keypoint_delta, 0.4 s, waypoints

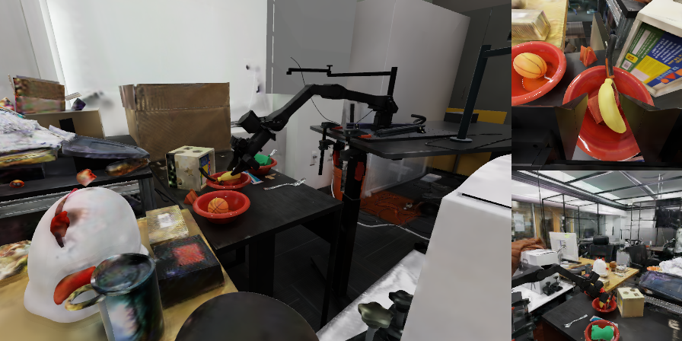R -89 314 891, -67 71 -22, -36 -4 93, 48. Camera 401, 0 33 94, 100 0 0

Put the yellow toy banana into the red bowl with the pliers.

R511473503501500497498499506
